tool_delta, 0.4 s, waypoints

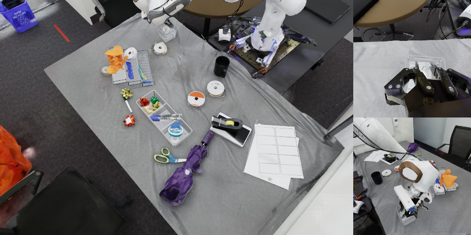R -41 1042 1194, 48 82 33, 61 -4 -79, 38. Camera 1129, 0 89 45, 100 0 0

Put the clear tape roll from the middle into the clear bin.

R498503502499499501468
